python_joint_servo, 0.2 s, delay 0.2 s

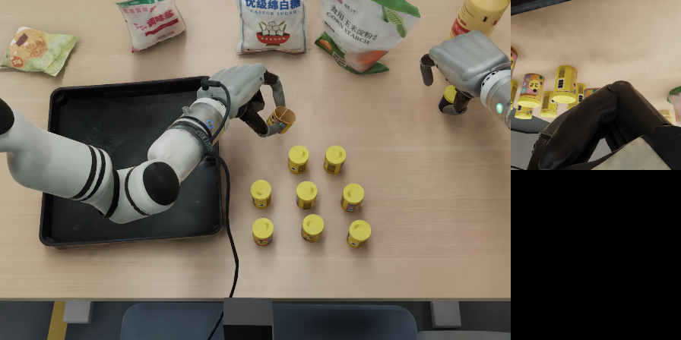R joints 49 -83 -6 -65 -63 44 -13, 476 -273 69, -6 26 -96, 89 45 6, 44, tips -21 90 126, -35 126 145, -32 75 86, -48 77 74, -62 75 62. L joints -69 -107 -9 -73 23 50 9, 432 -22 75, -12 -70 -71, 98 -17 0, 26, tips 2 95 119, 20 121 143, 21 76 82, 37 80 72, 54 79 61. Camera 6 -17 867, 39 3 -92, 2 -100 -3
right.servo_j([0.862, -1.456, -0.109, -1.138, -1.098, 0.763, -0.227])
right.gripper.move(0.044)
right.move_thumb(-0.021, 0.090, 0.126)
right.move_index(-0.035, 0.126, 0.145)
right.move_middle(-0.032, 0.075, 0.086)
right.move_ring(-0.048, 0.077, 0.074)
right.move_little(-0.062, 0.075, 0.062)
left.servo_j([-1.206, -1.871, -0.159, -1.269, 0.408, 0.878, 0.158])
left.gripper.move(0.026)
left.move_thumb(0.002, 0.095, 0.119)
left.move_index(0.020, 0.121, 0.143)
left.move_middle(0.021, 0.076, 0.082)
left.move_ring(0.037, 0.080, 0.072)
left.move_little(0.054, 0.079, 0.061)

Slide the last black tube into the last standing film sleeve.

right.servo_j([0.894, -1.477, -0.053, -1.256, -0.651, 0.829, -0.587])
right.gripper.move(0.051)
right.move_thumb(-0.021, 0.091, 0.125)
left.servo_j([-1.217, -1.929, -0.165, -1.168, 0.425, 0.844, 0.138])
left.gripper.move(0.025)
